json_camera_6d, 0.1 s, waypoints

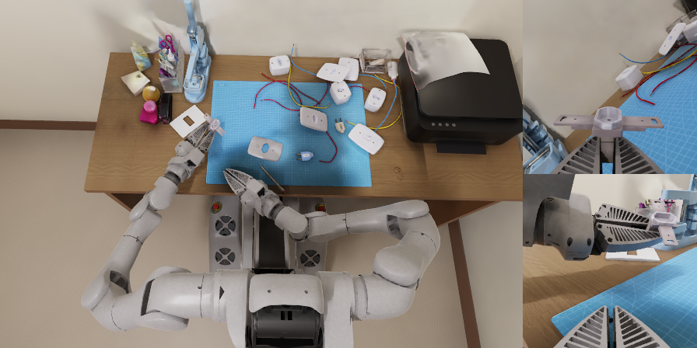R -120 -3 1290, -70 -51 50, 68 -69 25, 5. L -182 -175 1300, 45 -77 45, 67 63 40, 12. Camera 1252, 2 -34 -94
{"right": {"position": [-0.120, -0.003, 1.290], "rotation": [-0.219, -0.515, -0.828, 0.681, -0.689, 0.249], "gripper": 0.005}, "left": {"position": [-0.182, -0.175, 1.300], "rotation": [0.589, -0.127, -0.798, 0.671, 0.627, 0.396], "gripper": 0.012}}

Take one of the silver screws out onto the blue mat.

{"right": {"position": [-0.125, -0.004, 1.298], "rotation": [-0.210, -0.514, -0.832, 0.681, -0.687, 0.253], "gripper": 0.002}, "left": {"position": [-0.182, -0.175, 1.300], "rotation": [0.591, -0.124, -0.797, 0.669, 0.627, 0.398], "gripper": 0.000}}
